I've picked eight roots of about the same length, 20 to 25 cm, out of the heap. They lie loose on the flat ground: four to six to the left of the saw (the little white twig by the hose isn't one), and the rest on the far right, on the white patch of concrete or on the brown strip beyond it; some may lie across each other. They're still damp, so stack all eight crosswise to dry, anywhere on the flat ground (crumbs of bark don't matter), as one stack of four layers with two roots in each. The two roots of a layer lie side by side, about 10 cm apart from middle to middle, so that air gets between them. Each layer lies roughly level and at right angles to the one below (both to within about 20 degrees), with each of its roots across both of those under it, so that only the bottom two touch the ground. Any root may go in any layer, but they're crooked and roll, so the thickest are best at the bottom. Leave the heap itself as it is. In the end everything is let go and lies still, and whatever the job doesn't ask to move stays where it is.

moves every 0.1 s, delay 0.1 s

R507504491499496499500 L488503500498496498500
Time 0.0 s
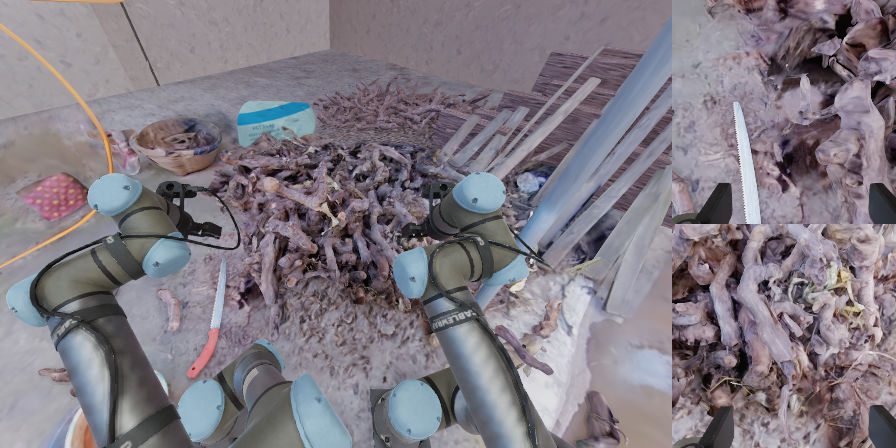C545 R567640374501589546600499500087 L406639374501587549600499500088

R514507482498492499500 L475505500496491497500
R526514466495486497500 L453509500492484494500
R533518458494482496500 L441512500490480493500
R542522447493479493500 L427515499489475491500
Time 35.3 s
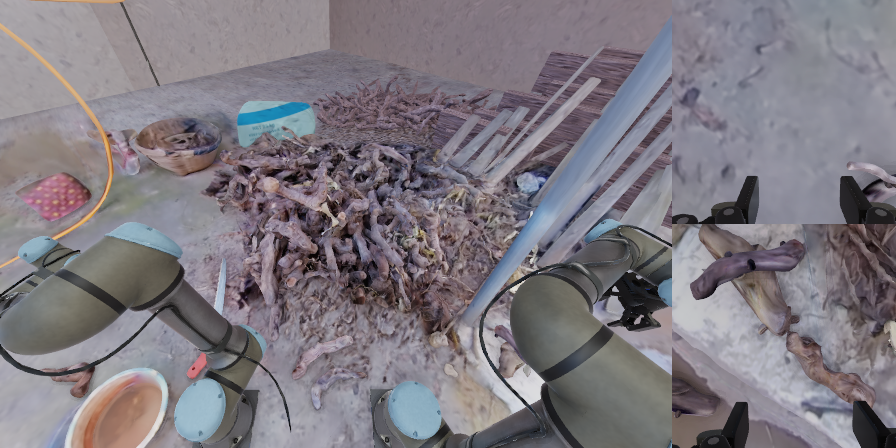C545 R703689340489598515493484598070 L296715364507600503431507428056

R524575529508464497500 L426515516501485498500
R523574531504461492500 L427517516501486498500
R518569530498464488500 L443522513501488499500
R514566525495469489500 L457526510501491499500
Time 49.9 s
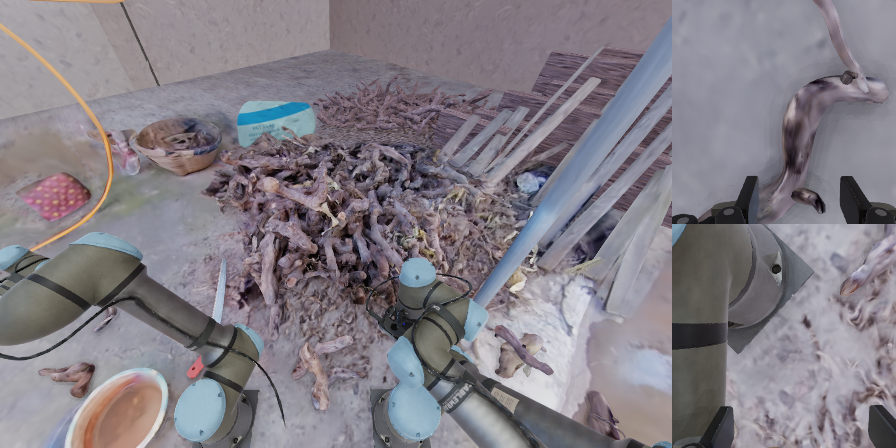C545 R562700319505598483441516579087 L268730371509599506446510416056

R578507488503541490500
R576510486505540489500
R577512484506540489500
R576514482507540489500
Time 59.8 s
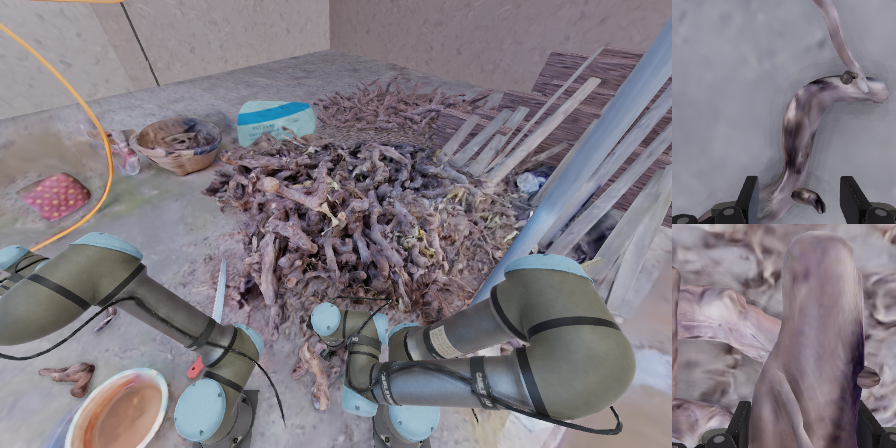C545 R508733330514598515567480571066 L268730371509599506446510416056

R502510501500502497490
R501510501500502497490
R500509501500502498490
R500510501501502498490
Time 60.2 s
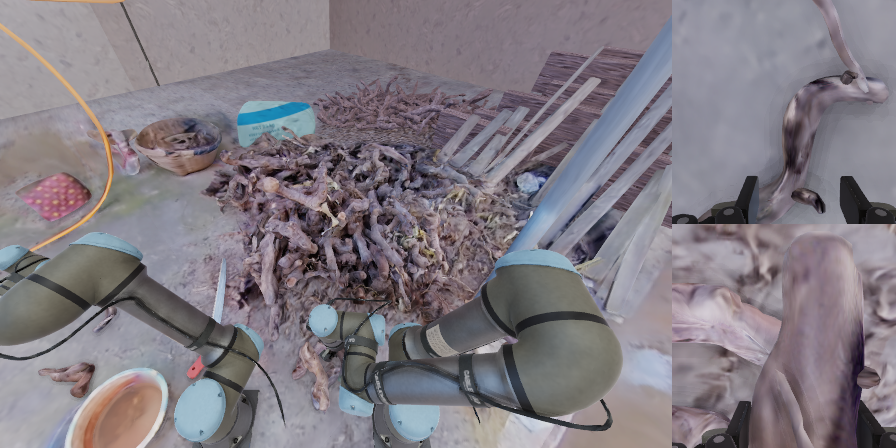C545 R508737331518597514568477569066 L268730371509599506446510416056

R502509500
R501507500
R501505500
R500504500
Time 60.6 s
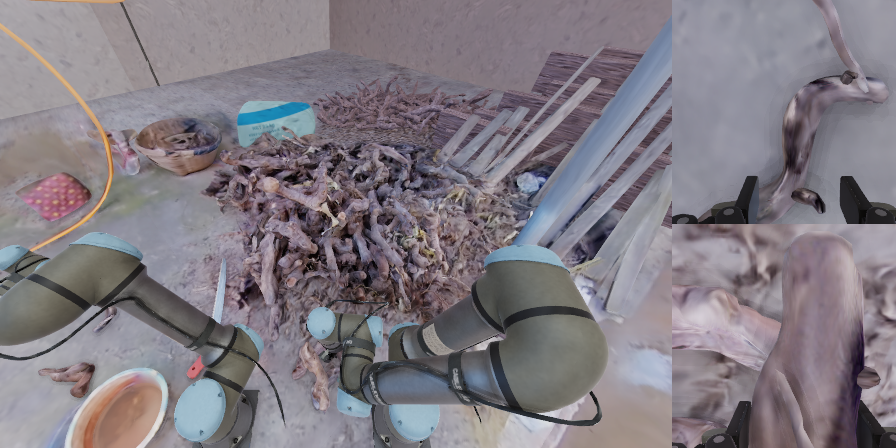C545 R509740331519597515569476568066 L268730371509599506446510416056

R501503500
R500503499
R500500500
hold
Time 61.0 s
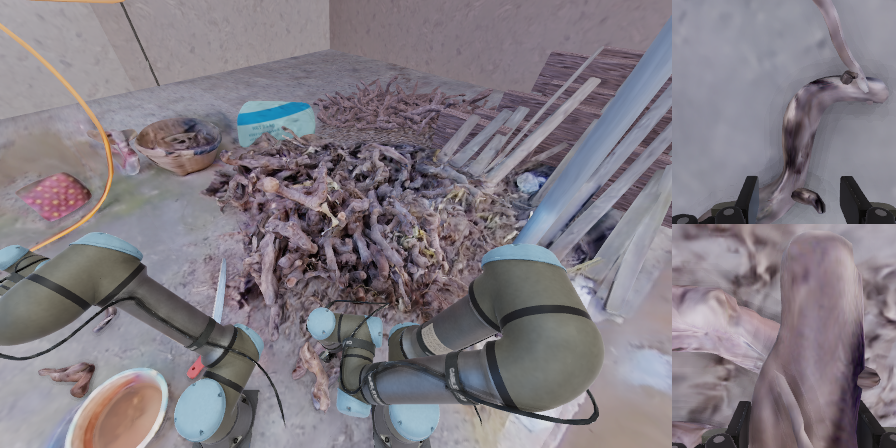C545 R509740331519597515569476568066 L268730371509599506446510416056

hold
hold
hold
R500500500500500500514
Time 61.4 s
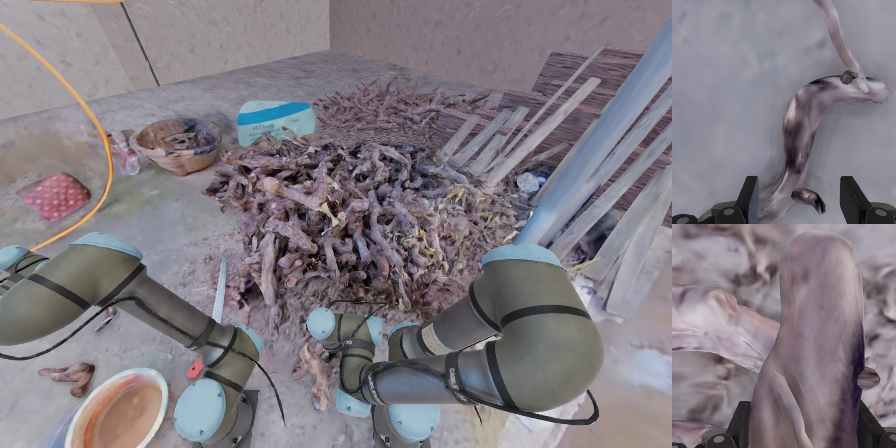C545 R509740331519597515569476568066 L268730371509599506446510416056

R500500500500500500514
R500500500500500500514
R500499500500500500511
R498492499
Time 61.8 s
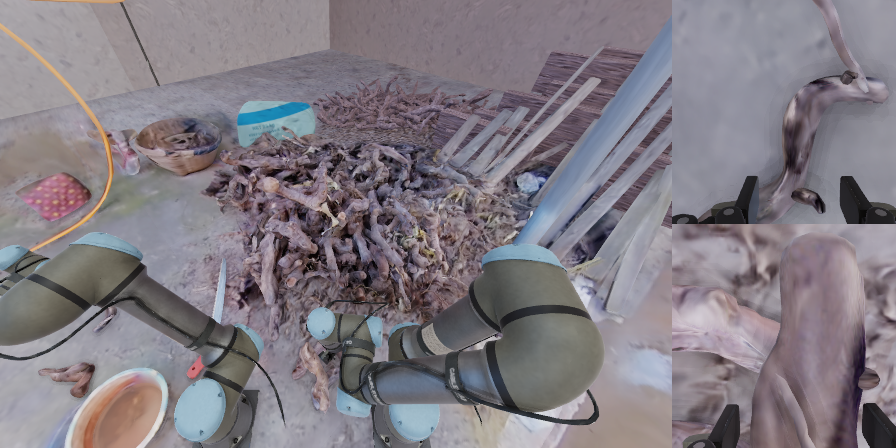C545 R509740331519597515569476568080 L268730371509599506446510416056

R497485498
R494471495
R493461493
R496448490499500502500
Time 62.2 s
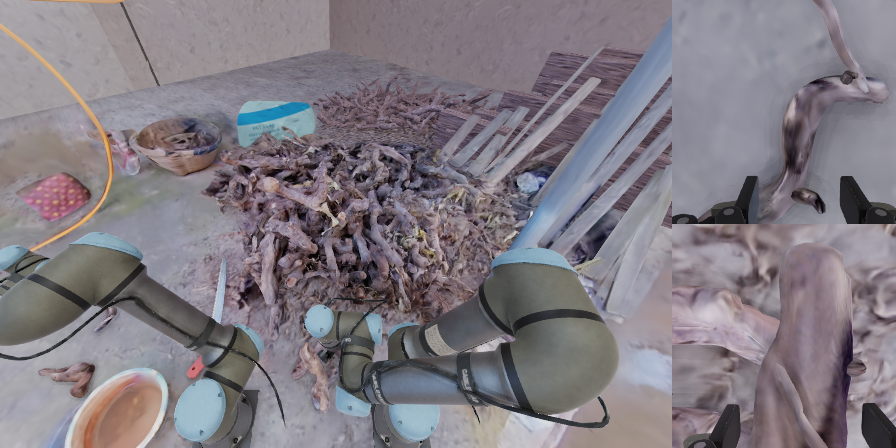C545 R507731329519597515569476568080 L268730371509599506446510416056

R501442489498500504500
R509442488496500506500
R513447488495500506500
R514460490495500505500
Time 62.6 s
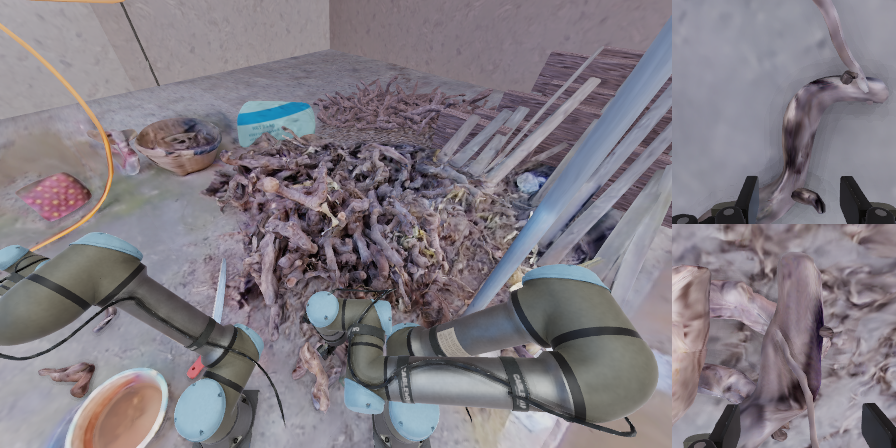C545 R509710325514599511570483569080 L268730371509599506446510416056

R512469492497500505500
R507485496498500503500
R503493498
hold
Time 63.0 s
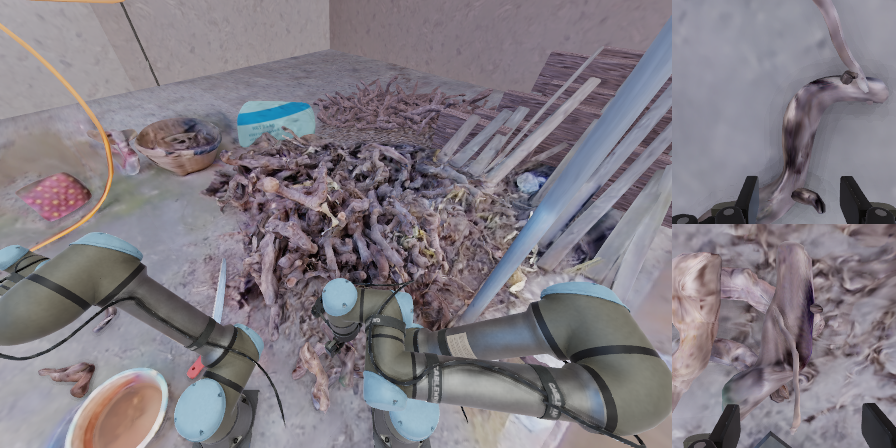C545 R513703323509599507571488570080 L268730371509599506446510416056

hold
hold
hold
R510499502500508501480
R522498504499516503480
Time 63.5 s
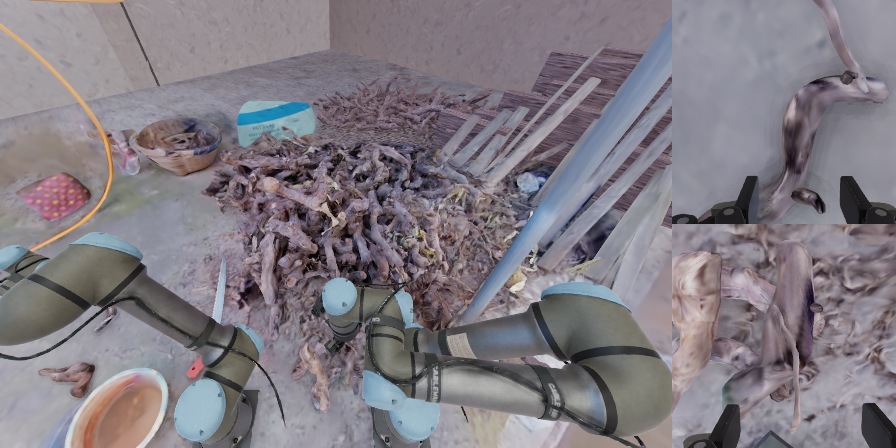C545 R513702323509599507572488569080 L268730371509599506446510416056

R542497507499531504480
R554497508499539504500
R568497508500551503500
R573498508501557502500
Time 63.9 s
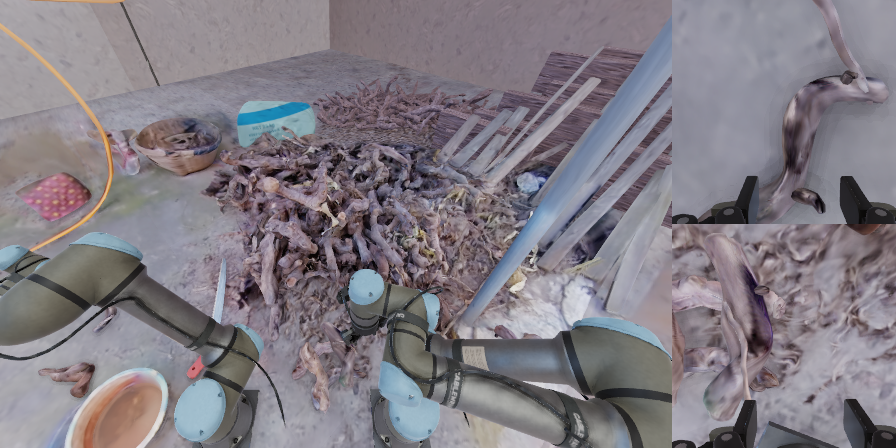C545 R531701326506600503595493529060 L268730371509599506446510416056

R576499507502561500500
R575499506503561499500
R574500503505561498500
R573500502506561498500
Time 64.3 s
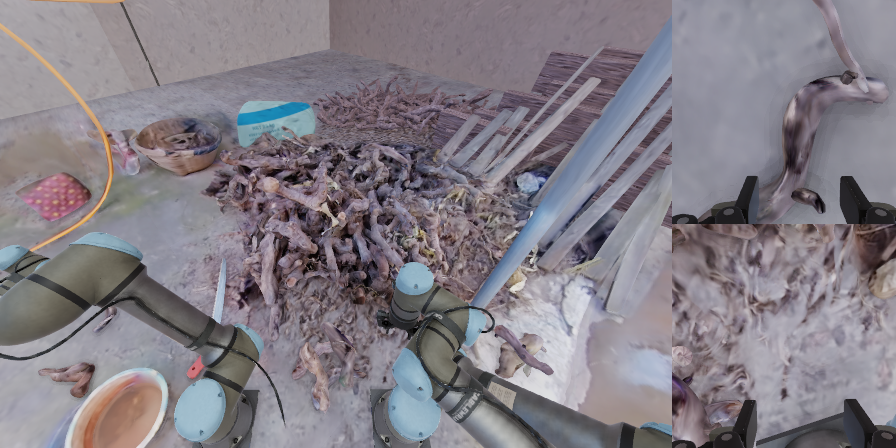C545 R562700328508600502583494444060 L268730371509599506446510416056

R571502501508561498500
R571503500508561498500
R571505499509561498500
R573506498510560498500
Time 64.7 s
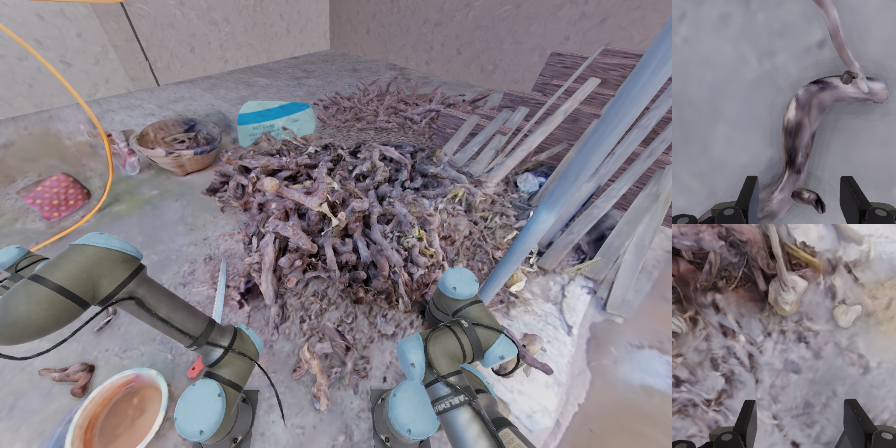C545 R584700329512599504529500404060 L268730371509599506446510416056

R575508498510559499500
R576508498511559499500
R577509500510556500500
R576508502510554500500
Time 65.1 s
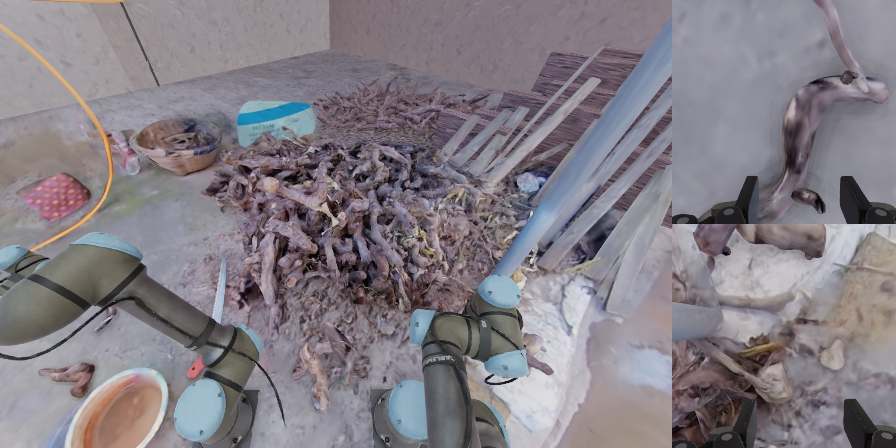C545 R615703328518598507449515415060 L268730371509599506446510416056

R576509505508551501500
R576509507507550502500
R572511510505545503500
R569512512503542504500
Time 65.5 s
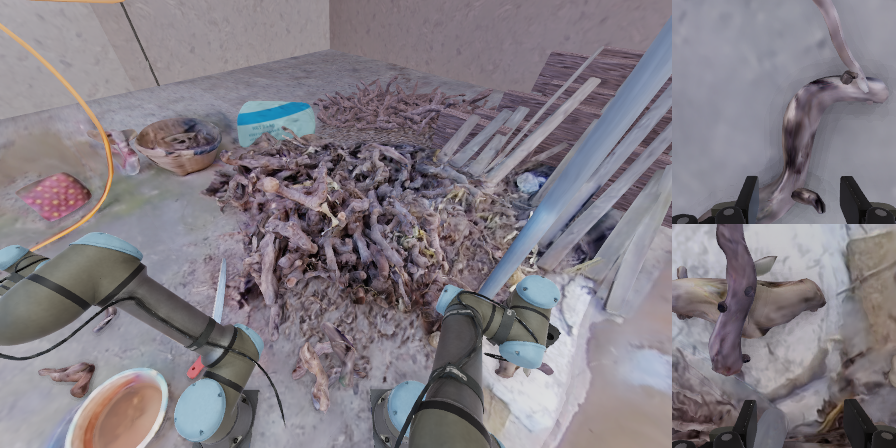C545 R640706331519598504412519456060 L268730371509599506446510416056

R554519511501532504500
R542524509500524503500
R522528504500511502500
R513526502500505501500
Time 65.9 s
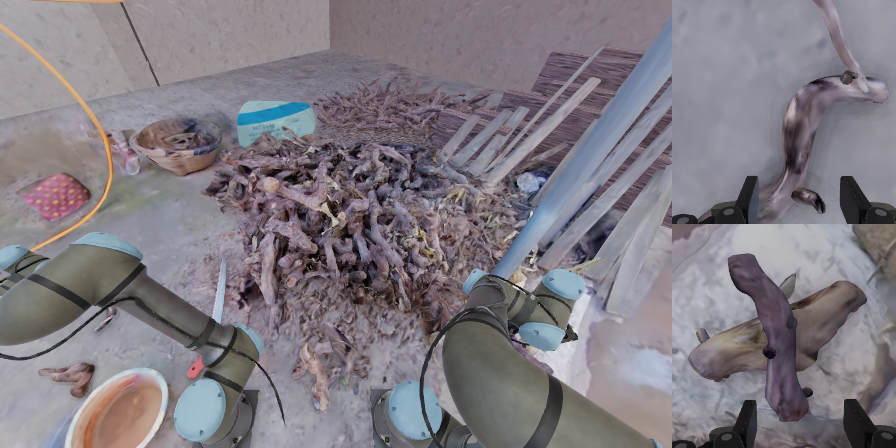C545 R657715334516599499402515488060 L268730371509599506446510416056

R504517500
R501508499
R500501499
R499501498
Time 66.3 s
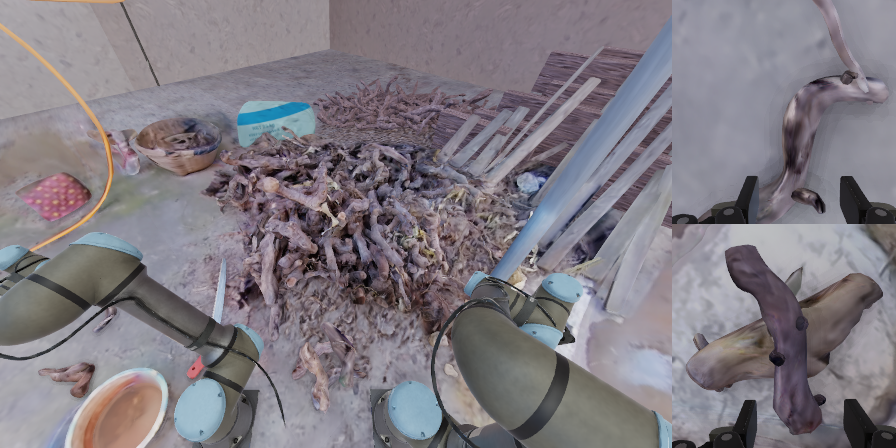C545 R657718334516599499402515488060 L268730371509599506446510416056

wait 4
R503508499499500499500
R507516499497500499500
R509527499497499499500
R508532499497499499500
R507532499
